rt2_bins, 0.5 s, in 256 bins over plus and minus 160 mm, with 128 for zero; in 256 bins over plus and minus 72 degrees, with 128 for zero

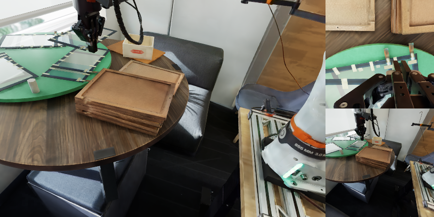R 687 21 132, 3 -1 -100, -6 100 -1, 8. Camera 295 485 391, 21 -74 -65, -93 -36 12

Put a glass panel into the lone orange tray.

0 109 110 127 128 128 67 254
